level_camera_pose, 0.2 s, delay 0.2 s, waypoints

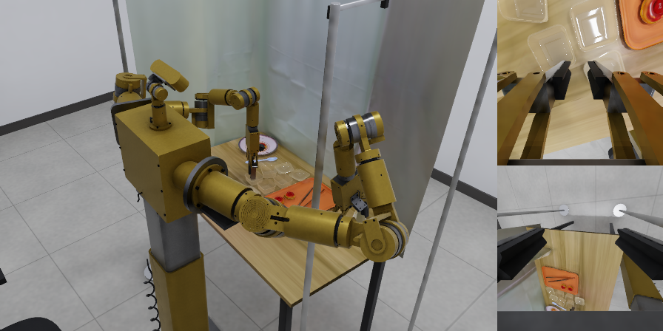R 305 948 1065, 22 96 18, -78 28 -56, 91. L 15 1206 1700, 0 100 -2, 22 -1 -98, 24. Camera 1284, 0 56 83, 100 0 0
R576737516522596518422528444091 L504802675500600498522499402024

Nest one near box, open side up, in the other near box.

L505800681500600499472499404024
